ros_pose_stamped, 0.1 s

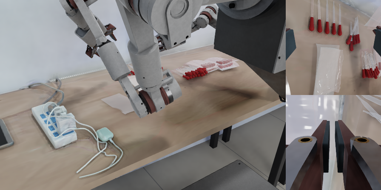R 629 -54 114, 83 13 -55, -54 -7 -84, 6. L 574 187 179, 47 -57 -67, 1 -75 66, 77. Camera -372 612 569, 74 -45 -50, -53 -85 -1
right_pose: {position: {x: 0.6289, y: -0.0542, z: 0.1140}, orientation: {x: -0.665, y: 0.576, z: -0.309, w: 0.363}}
right_gripper: {position: 0.0056}
left_pose: {position: {x: 0.5736, y: 0.1871, z: 0.1791}, orientation: {x: 0.909, y: 0.091, z: 0.225, w: 0.339}}
left_gripper: {position: 0.0774}

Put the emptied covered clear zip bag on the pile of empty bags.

right_pose: {position: {x: 0.6260, y: -0.0558, z: 0.1179}, orientation: {x: -0.667, y: 0.583, z: -0.301, w: 0.352}}
right_gripper: {position: 0.0000}
left_pose: {position: {x: 0.5737, y: 0.1869, z: 0.1790}, orientation: {x: 0.909, y: 0.091, z: 0.225, w: 0.339}}
left_gripper: {position: 0.0778}
